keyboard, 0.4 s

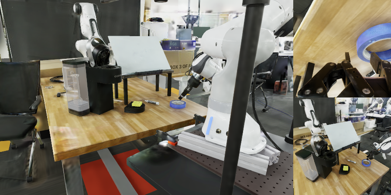R 231 409 1257, -52 82 24, -39 2 -92, 43. Camera 457, 0 31 95, 100 0 0

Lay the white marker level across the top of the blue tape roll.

> a59 r17 s8 i1 e5 l6 z17
